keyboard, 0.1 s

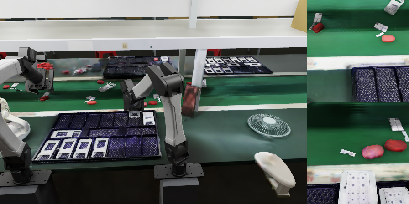R -106 619 1038, -1 56 83, 100 -1 2, 56. L -529 460 942, -2 67 74, 100 -1 3, 73. Camera 677, 0 48 88, 100 0 0

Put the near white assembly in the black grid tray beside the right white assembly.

R> f2 s2 x41
